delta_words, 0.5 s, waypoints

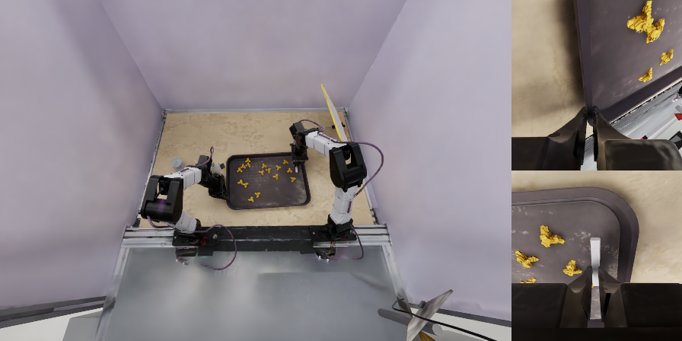R 212 928 512, 1 99 17, 100 -1 1, 8. L -143 939 336, 52 85 2, 85 -52 6, 8. Camera 962, 0 89 45, 100 0 0

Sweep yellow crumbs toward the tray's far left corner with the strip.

R left 2 down 1 away 2 tipaway 0 close 8 L right 0 tipaway 0 close 8
